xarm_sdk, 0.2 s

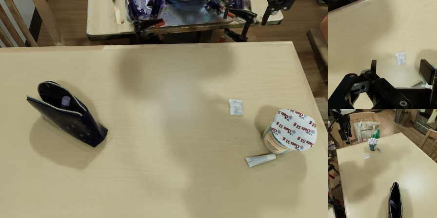R 378 46 229, -4 6 -100, 41 91 3, 71. Camera 731 -159 550, -46 6 -89, 11 99 0
arm.set_servo_cartesian([378.4, 45.7, 229.4, 178.0, -3.3, 155.8])
arm.set_gripper_position(683)

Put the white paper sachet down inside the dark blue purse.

arm.set_servo_cartesian([407.6, 52.8, 192.1, 179.1, -14.3, 138.0])
arm.set_gripper_position(686)
